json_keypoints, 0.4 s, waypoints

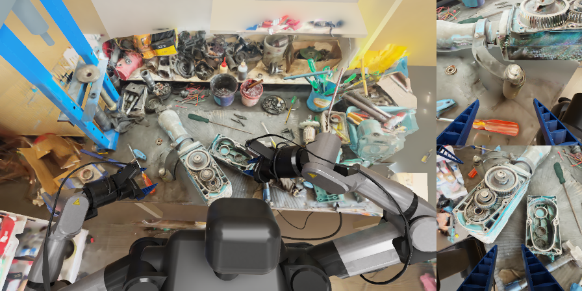R 304 -80 220, 21 57 -79, 92 -40 -4, 33. L 296 292 112, 51 -60 -61, -76 -65 0, 75. Camera 17 11 991, 43 2 -90, 2 -100 -1
{"right": {"points": [277.9, -148.7, 315.6, 279.3, -69.7, 221.3, 328.1, -91.0, 219.3]}, "left": {"points": [234.7, 364.4, 185.2, 260.1, 261.2, 111.8, 332.6, 323.1, 111.8]}}

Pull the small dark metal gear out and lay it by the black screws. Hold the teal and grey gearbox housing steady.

{"right": {"points": [306.0, -36.8, 307.1, 284.9, 36.0, 210.4, 336.1, 26.1, 206.0]}, "left": {"points": [239.5, 361.0, 180.6, 262.5, 257.7, 106.8, 335.6, 317.3, 106.6]}}
